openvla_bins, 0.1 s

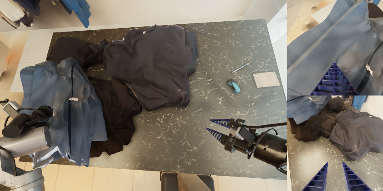R 267 118 582, -66 -25 71, 52 -83 19, 35. L -450 74 646, -44 -24 86, 68 -72 14, 0. Camera 896, -13 -29 -95

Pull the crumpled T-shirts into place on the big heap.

128 128 128 128 128 128 90 121 128 127 128 128 128 0
